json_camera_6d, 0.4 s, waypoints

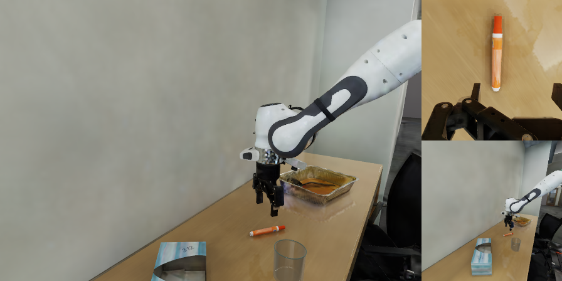R 182 226 876, 1 97 23, 33 21 -92, 89. Camera 518, 0 -97 -23
{"arm": {"position": [0.182, 0.226, 0.876], "rotation": [0.945, -0.088, 0.314, 0.326, 0.212, -0.921], "gripper": 0.089}}

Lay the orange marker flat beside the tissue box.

{"arm": {"position": [0.177, 0.225, 0.880], "rotation": [0.943, -0.072, 0.326, 0.334, 0.213, -0.918], "gripper": 0.089}}
